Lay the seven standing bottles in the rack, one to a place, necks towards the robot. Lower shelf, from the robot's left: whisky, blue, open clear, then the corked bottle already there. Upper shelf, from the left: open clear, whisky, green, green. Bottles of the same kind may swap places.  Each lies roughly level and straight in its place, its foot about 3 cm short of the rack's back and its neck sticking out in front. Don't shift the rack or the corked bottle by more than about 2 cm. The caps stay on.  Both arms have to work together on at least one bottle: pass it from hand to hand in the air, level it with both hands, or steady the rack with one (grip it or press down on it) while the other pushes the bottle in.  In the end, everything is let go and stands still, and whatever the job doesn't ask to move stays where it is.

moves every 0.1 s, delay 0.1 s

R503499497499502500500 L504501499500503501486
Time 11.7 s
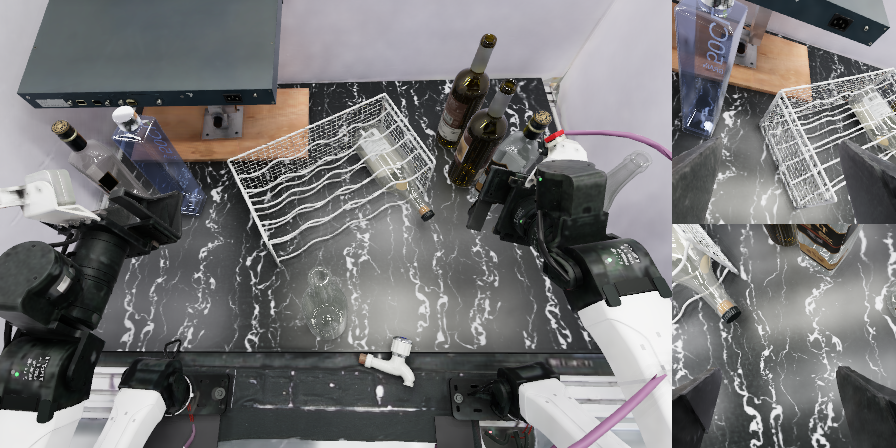C565 R569647321502566575598515484087 L432622318506515599593464500087

R505497494497505500500 L508502498499506503486
R510490489496509501500 L515502495499512504489
R514480485496513501500 L520502493499516506500
R518467483498517502500 L525501491500521507500
R523461480498521501500 L529499489501524508500
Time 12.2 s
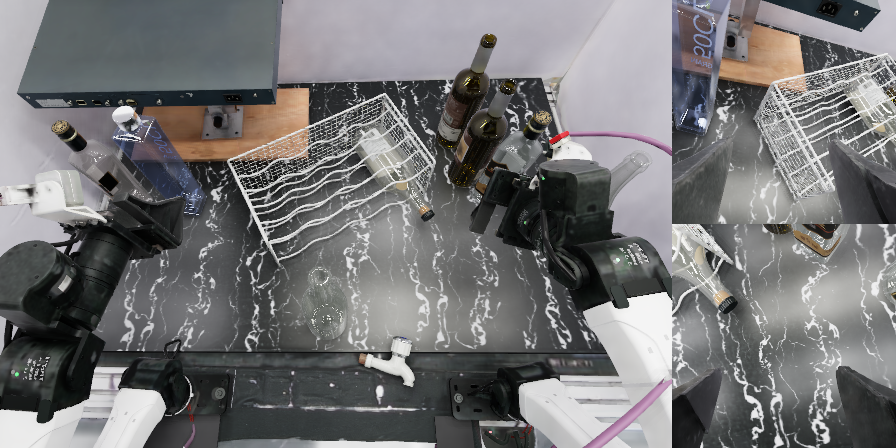C565 R570645318505569572597515479087 L436623317514517598594466493073

R521470482497518501500 L524497490502520507500
R520474483497517500500 L523496488502521507500
R519477483496516500500 L524495487503523508500
R516479487497514500500 L527495484503526509500
R513479492500511500500 L529493483504528509500
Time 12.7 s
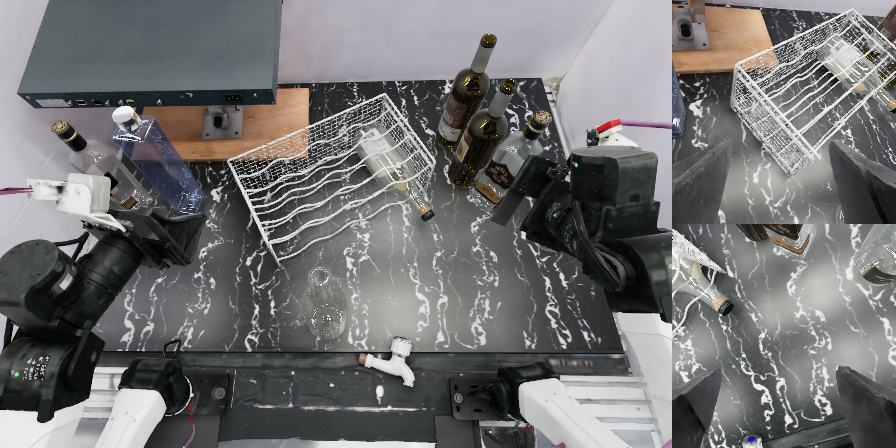C565 R574633312514570570592517464087 L444625313536520591592473470073

R510489495500508499500 L529492481504529509500
R509495497500506499500 L528489481506529508500
R508497499500505499500 L527487480507529508500
R507496500501505499500 L527487479507529507500
R507496501501504499500 L525487478507529507500
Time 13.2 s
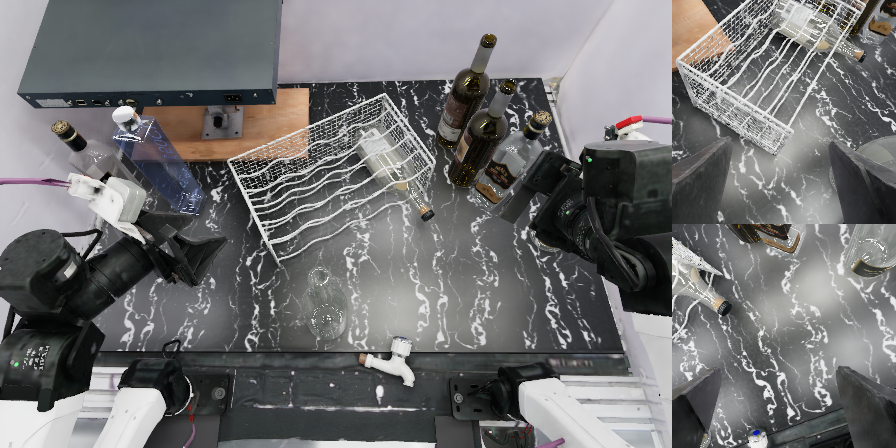C565 R575630311516571569590518460087 L454628307562524574578482440073

R506496501501504499500 L525488477507529506500
R506496501501504499500 L524490476508530506500
R504496501501503499500 L524491475508530505500
R503498501 L524491474508531504500
L524491474508531503500
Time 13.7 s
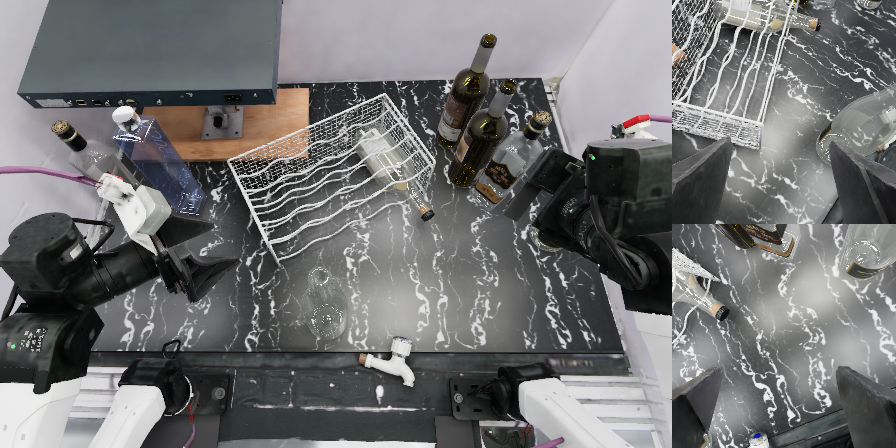C565 R576629311519570569589518457087 L460629301579527556560488421073

L524491473508532502500
L524492473508531502500
L523492472508531501500
L523492472508531500500
L523492473508530499500
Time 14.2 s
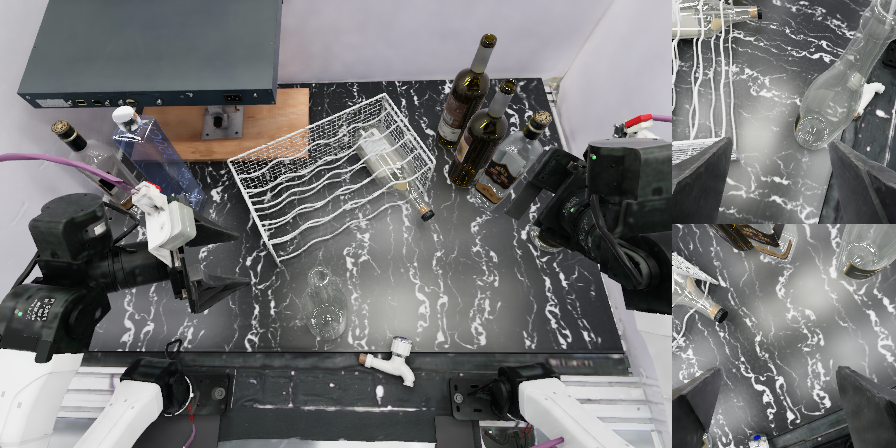C565 R577628311520570569588517457087 L468631294592530525528495404073

L522493475507528498500
L518491478506522497500
L515490483506517497500
L513488487505514497500
L513486488505512496500
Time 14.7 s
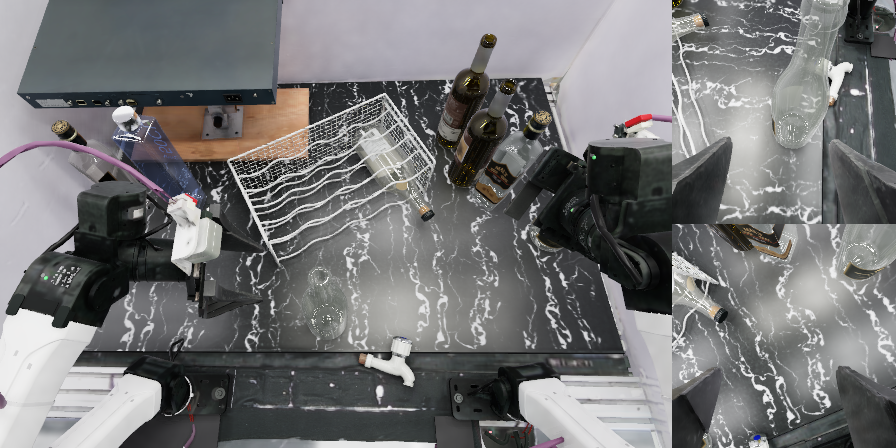C565 R577628311520570569588517457087 L473634289595531505506498400073

L512487490504511496500
L511488490502509496500
L511487490502509496500
L511488491501508496500
L509487493502507496500
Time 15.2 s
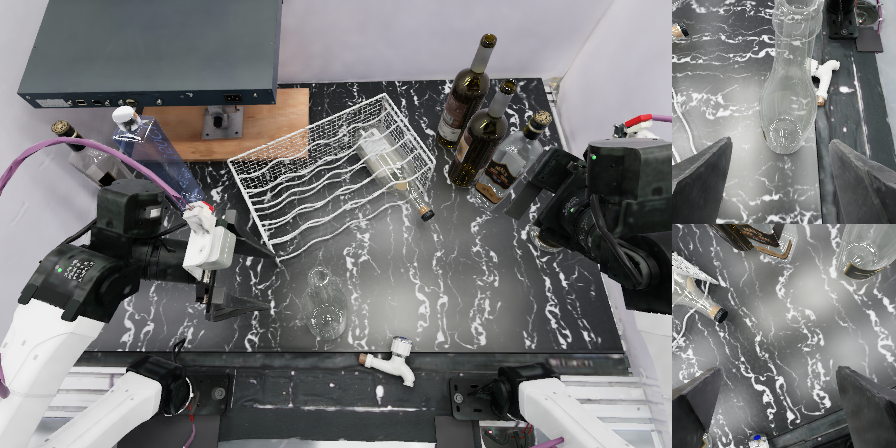C565 R577628311520570569588517457087 L477635286595532495496497400073

L507485495503505495500
L504485496503503495500
L504485497503503496500
L503486496502503496500
L503486495501503496500
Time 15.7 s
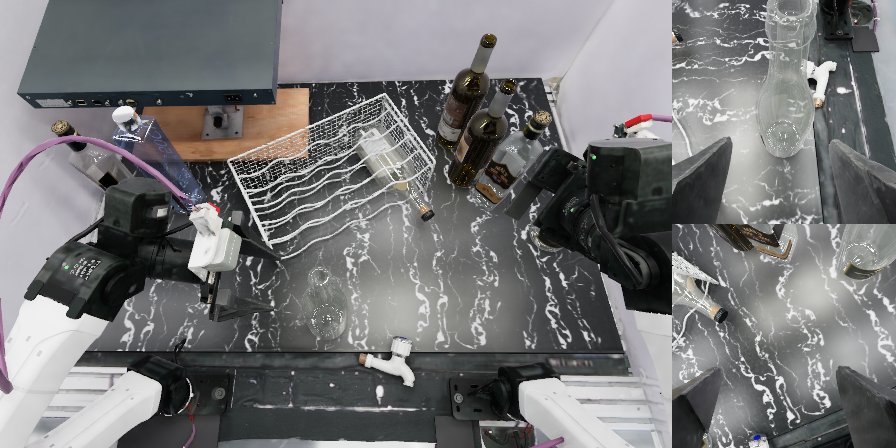C565 R577628311520570569588517457087 L478635286595532494494499400073

L502487496501502496500
L502488496501502497500
L501492497501502498500
L501495498
L500498498
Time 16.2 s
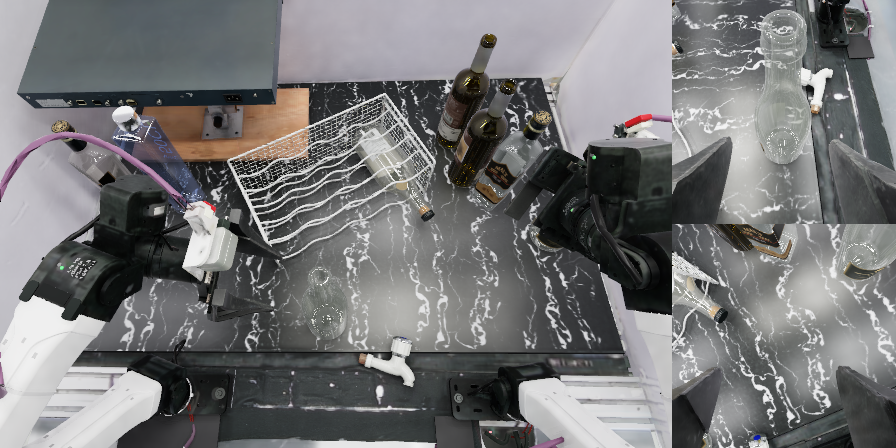C565 R577628311520570569588517457087 L478631286595529492492500400073

L499502499
L499502499
L499502499
L499502499
L499502499
L499502500
hold
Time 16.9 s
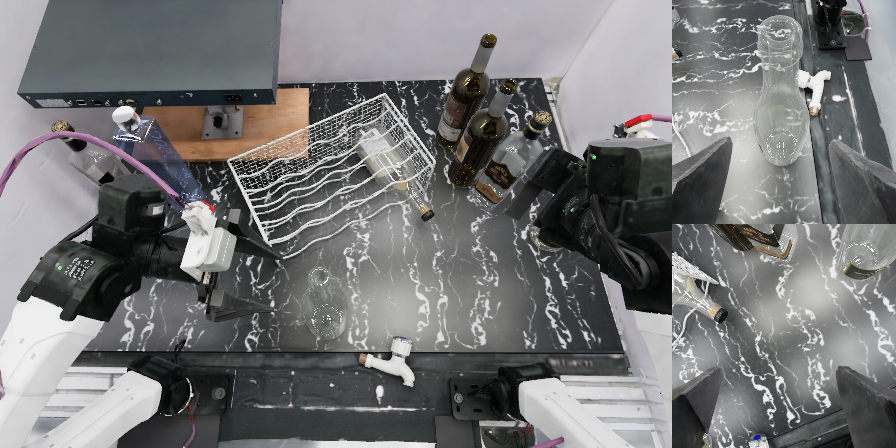C565 R577628311520570569588517457087 L478631285596528492491500400073

hold
hold
hold
L503500504500498500500
L506500506500496500500
L516501507500495500500
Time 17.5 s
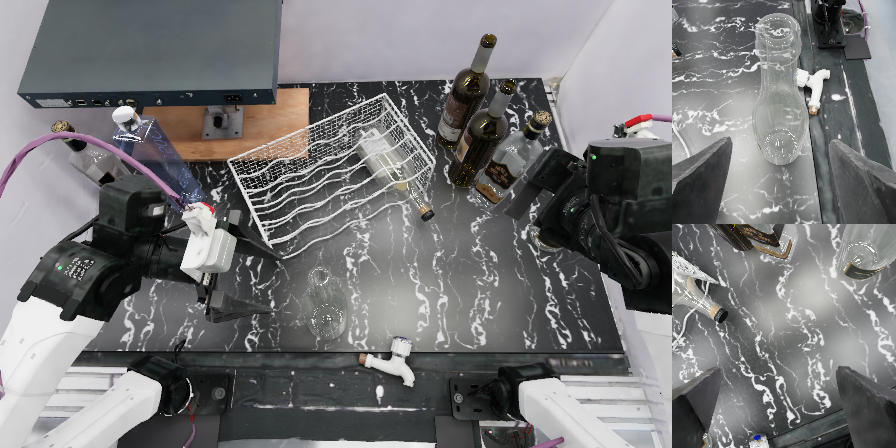C565 R577628311520570569588517457087 L478631285595529491491500400073

L525503508501494500500
L532508508500494500500
L533511511500493500500
L528510514500492500500
L525509515500492500500
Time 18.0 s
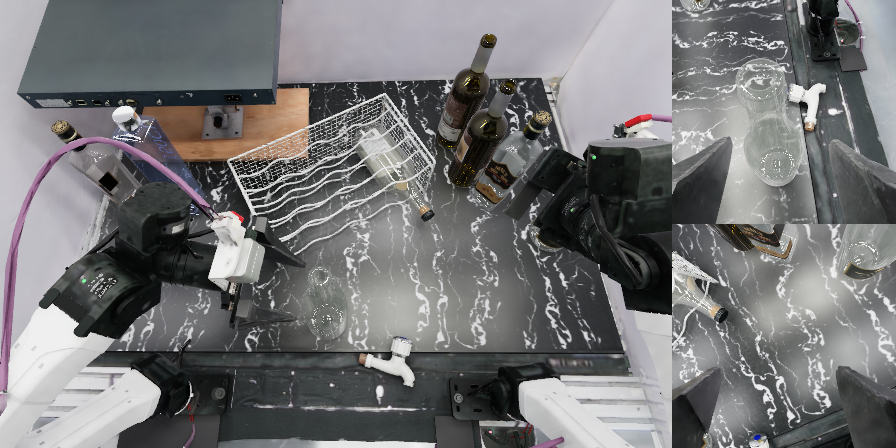C565 R577628311520570569588517457087 L489630282595528489488502401073

L521510515499492500500
L519511512499493500500
L516512511499494500500
L512511511499494501500
L511512510499495501500
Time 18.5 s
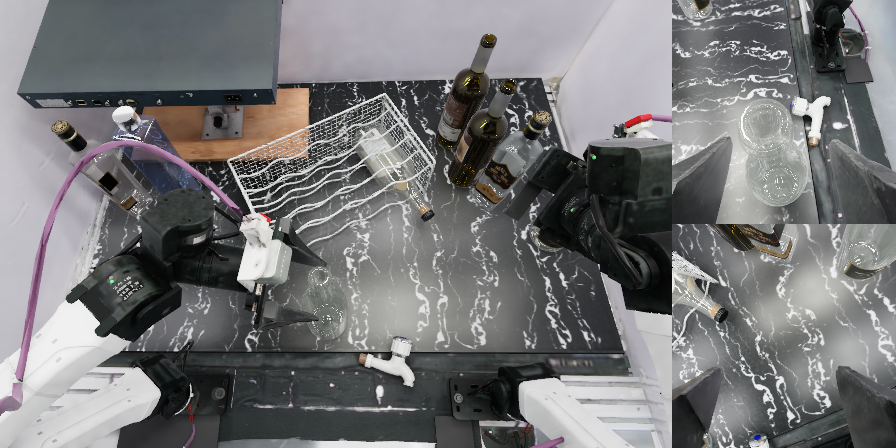C565 R577628311520570569588517457087 L495631282596527490489502401073

L510512508499496501500
L510512505499497501500
L510513505499497501500
L508513506499496501469
L506513507499496501469
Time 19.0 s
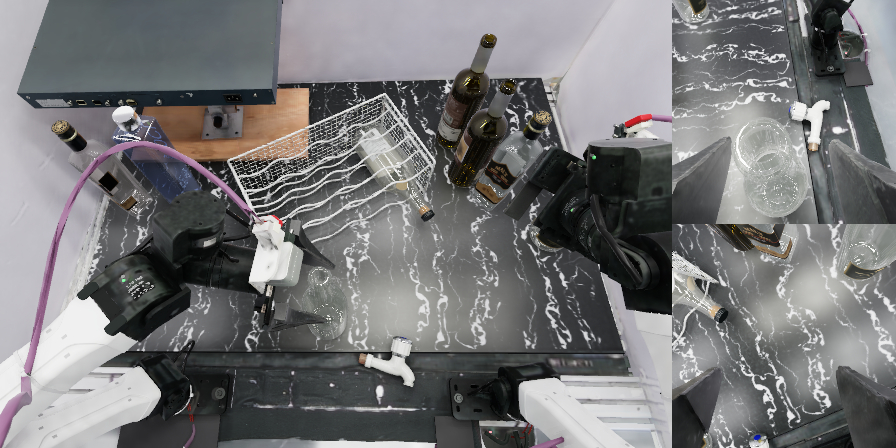C565 R577628311520570569588517457087 L497631281596527489488502401069

L504512509499495501477
L503511508499496502500
L503511507499496502500
L502511506499496501500
L502511505498497501500
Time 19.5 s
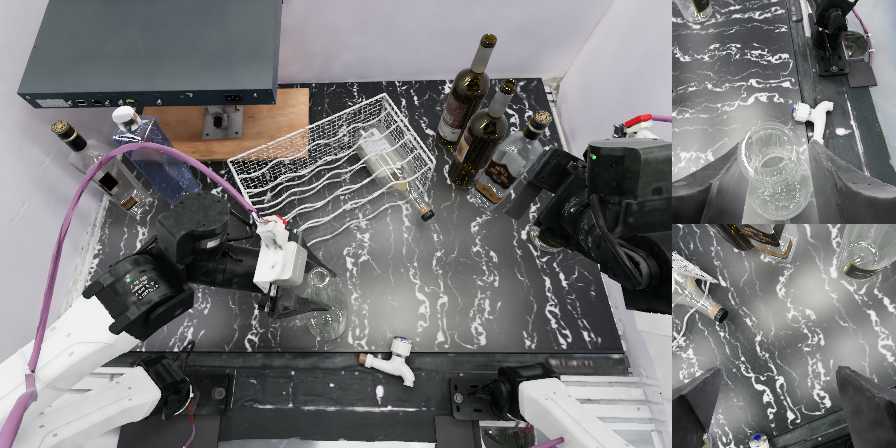C565 R577628311520570569588517457087 L498632282596527490489503401042

L501508503499498501489
L501501503500499500489
L500499502500499500491
hold
hold
